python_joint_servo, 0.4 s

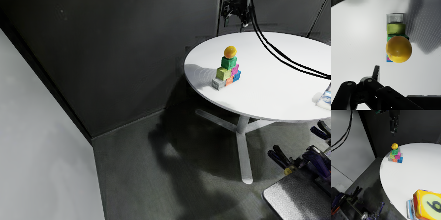R joints 8 43 -17 -74 13 116 74, 743 -48 298, 2 1 -100, 99 12 2, 88. Camera 134 551 614, 67 -23 -70, -43 -90 -11
arm.servo_j([0.146, 0.745, -0.302, -1.299, 0.227, 2.016, 1.294])
arm.gripper.move(0.088)

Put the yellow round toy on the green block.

arm.servo_j([0.155, 0.757, -0.309, -1.290, 0.219, 1.999, 1.312])
